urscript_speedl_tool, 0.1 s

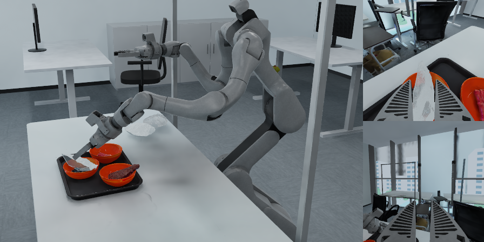R -310 402 2059, -79 -3 -61, -61 0 79, 35. L -434 749 1642, -71 67 22, 31 0 95, 57. Base. Camera 864, 0 34 94, 100 0 0

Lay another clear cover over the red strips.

speedl(in_tool([0.000, 0.000, 0.000, 0.00, 0.00, 0.00]), a=5) # right
rq_move(179) # right
speedl(in_tool([0.138, 0.057, -0.179, 0.00, 0.00, 0.00]), a=5) # left
rq_move(132) # left
set_base([0.000, 0.000, 0.00])
